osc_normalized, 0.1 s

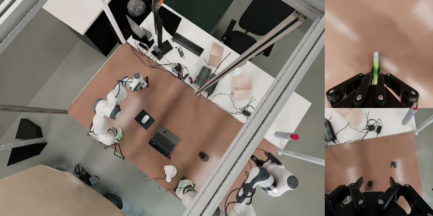R 627 -624 481, 9 -5 -100, -15 -99 3, 87. L 640 611 23, -1 0 -100, -77 -63 1, 14. Camera 455 166 1528, 7 5 -100, 59 -81 0

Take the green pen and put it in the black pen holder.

[-0.009, 0.137, -0.033, -0.001, 0.006, 0.100, -1.00, -0.008, -0.058, 0.148, 0.001, -0.006, 0.085, 1.00]
